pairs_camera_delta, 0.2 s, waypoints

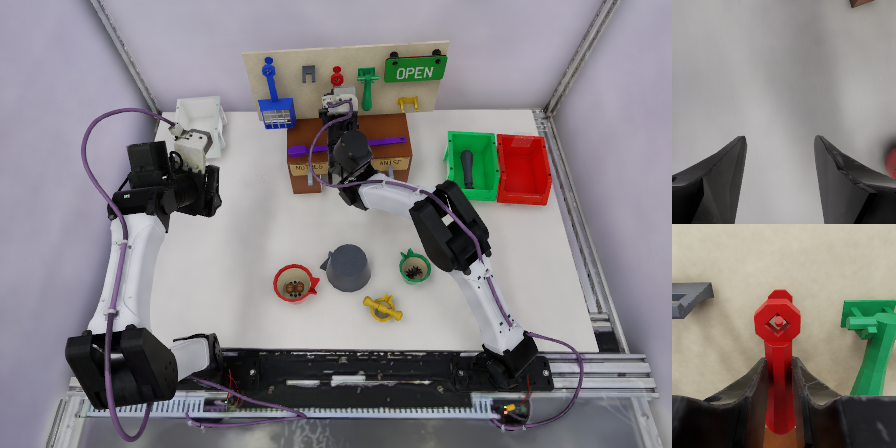R 4 -296 968, -5 -98 18, 100 -5 0, 18. L -273 -55 902, 21 -25 94, 96 23 -15, 49. Camera 957, -3 -49 -87

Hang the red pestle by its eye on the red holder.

R: position x=+0 y=+0 z=+0 rotation rx=-0.1 ry=-0.4 rz=+0.1 grip=+31 | L: position x=+0 y=+0 z=+0 rotation rx=+0.5 ry=+0.2 rz=-0.1 grip=+1
